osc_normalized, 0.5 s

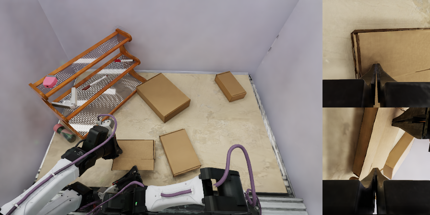R 122 115 86, 72 35 -59, 51 30 80, 0. L 208 190 67, 56 -28 -78, 1 -94 35, 0. Camera -89 -3 856, 56 1 -83, 3 -100 0

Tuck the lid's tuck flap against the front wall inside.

[-0.007, 0.086, -0.009, 0.049, -0.058, -0.138, 1.00, 0.000, 0.000, 0.000, 0.000, 0.000, 0.000, 1.00]
